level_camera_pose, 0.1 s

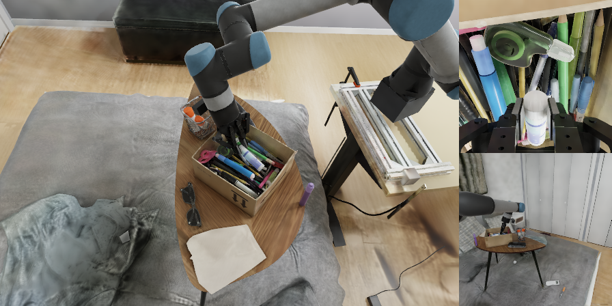R 31 685 500, 35 91 -24, 69 -8 72, 20. Camera 783, 0 82 57, 100 0 0
R508671375535591476569492572020

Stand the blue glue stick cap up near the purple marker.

R507666375528594481568495574000
